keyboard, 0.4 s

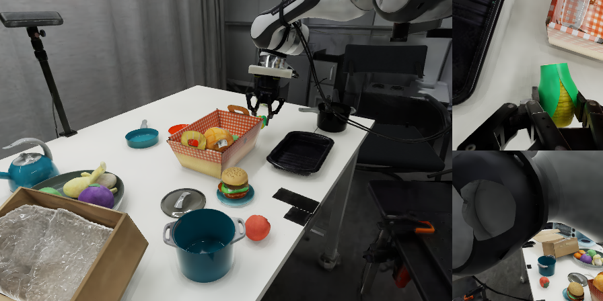R 113 401 925, -18 92 -34, -96 -10 25, 40. Camera 459, -1 48 87, 100 2 0

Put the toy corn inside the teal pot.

> a3 r83 s12 i3 e1 l1 x40
